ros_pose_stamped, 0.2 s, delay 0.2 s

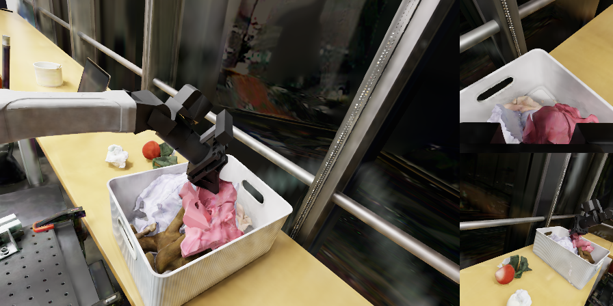R 606 -42 194, 69 -42 -59, -58 -81 -10, 23. Camera 281 -387 560, 62 62 -49, 77 -60 22
pose: {position: {x: 0.6063, y: -0.0416, z: 0.1937}, orientation: {x: 0.840, y: -0.296, z: 0.445, w: 0.096}}
gripper: {position: 0.0226}

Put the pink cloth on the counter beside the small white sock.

pose: {position: {x: 0.5883, y: -0.0405, z: 0.2690}, orientation: {x: 0.816, y: -0.292, z: 0.487, w: 0.106}}
gripper: {position: 0.0000}
